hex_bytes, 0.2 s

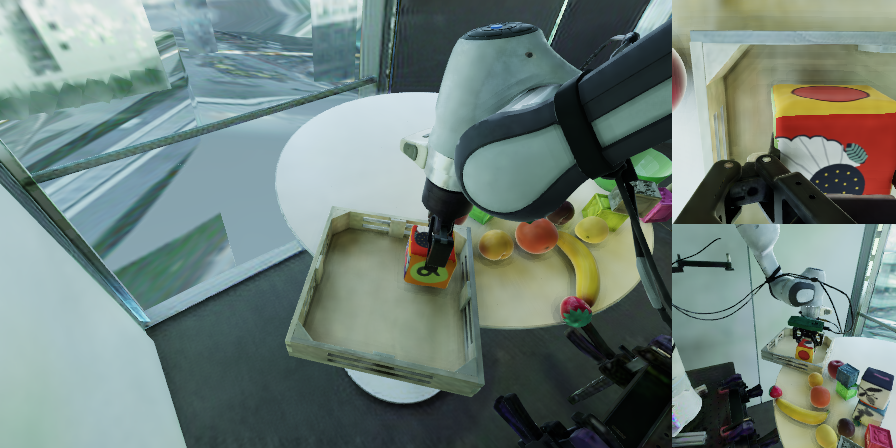R 169 443 361, 2 100 -1, -22 -1 -98, 68. Camera 518, 0 72 69, 100 0 0

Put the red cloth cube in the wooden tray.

8007FF83B800800800AD6
